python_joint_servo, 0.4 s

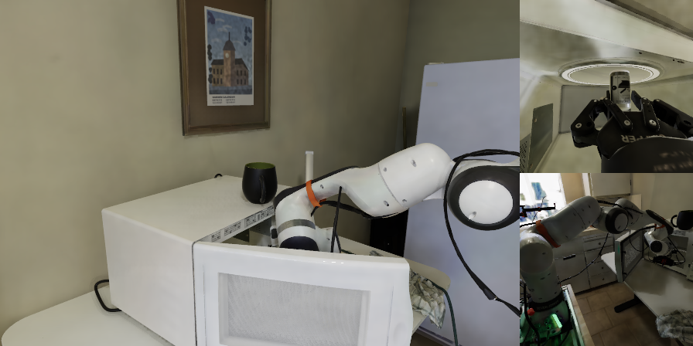R joints 8 66 4 -60 127 164 -139, 887 165 103, 81 39 -43, -43 90 1, 53. Camera 240 738 602, 65 -72 -22, -74 -67 1
arm.servo_j([0.147, 1.144, 0.062, -1.054, 2.221, 2.866, -2.429])
arm.gripper.move(0.053)

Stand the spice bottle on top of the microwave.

arm.servo_j([0.148, 1.158, 0.061, -1.036, 2.214, 2.866, -2.426])
arm.gripper.move(0.003)
